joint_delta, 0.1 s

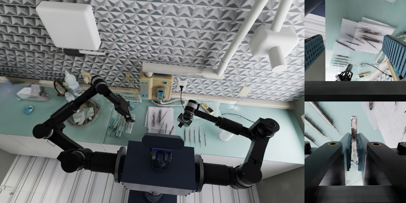R joints -2 61 -99 68 86 -75, 433 -170 114, 35 -6 -93, 53 83 15, 7. L joints -26 28 -107 62 -88 24, 357 195 294, 12 -36 -93, 96 28 1, 83. Camera -196 30 1298, 56 4 -83, 10 -100 2

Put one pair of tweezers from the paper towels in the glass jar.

R549379467610482477493 L500500500500500500502
